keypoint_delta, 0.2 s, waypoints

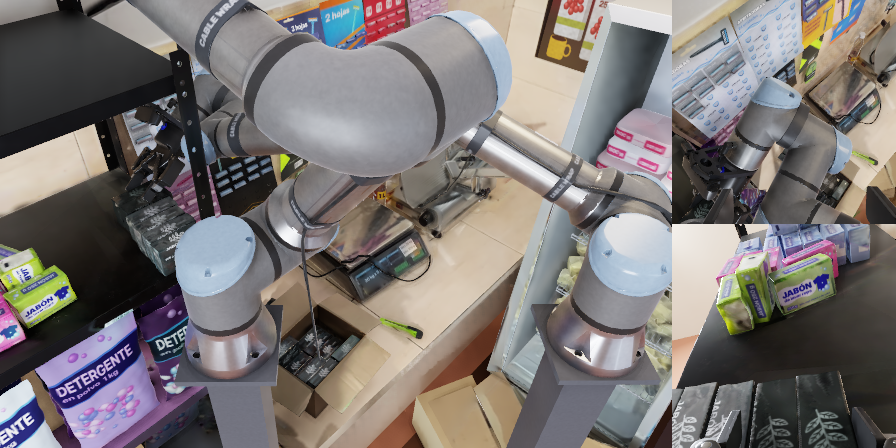R -413 685 909, -50 53 -68, -68 25 69, 77. L -241 341 958, 1 88 48, 100 -2 2, 87. Camera 1423, 0 64 76, 100 0 0

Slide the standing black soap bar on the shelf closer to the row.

R527465528494505505500498499
